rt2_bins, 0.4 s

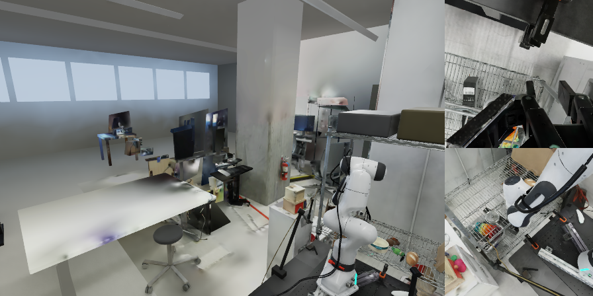R 407 165 88, -18 5 -98, -37 92 11, 29. Camera -1171 -425 1085, 59 77 -24, 79 -61 0

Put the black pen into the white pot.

0 50 161 120 117 124 170 169
